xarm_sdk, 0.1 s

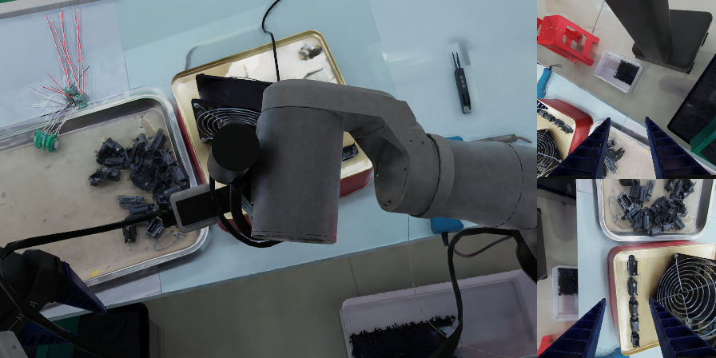R 393 -4 133, 24 15 -96, 96 10 25, 56. L 276 214 162, -32 -55 -77, -41 81 -41, 46. Camera 157 36 855, 32 -7 -94, -22 -97 0
right.set_servo_cartesian([393.4, -4.1, 133.3, 165.3, -6.7, 97.8])
right.set_gripper_position(458)
left.set_servo_cartesian([275.7, 213.8, 162.4, -151.9, -29.1, -167.7])
left.set_gripper_position(376)

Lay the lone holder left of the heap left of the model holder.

right.set_servo_cartesian([380.3, -23.4, 153.4, 164.4, -6.1, 98.9])
right.set_gripper_position(493)
left.set_servo_cartesian([275.6, 213.8, 162.4, -151.9, -29.1, -167.7])
left.set_gripper_position(381)
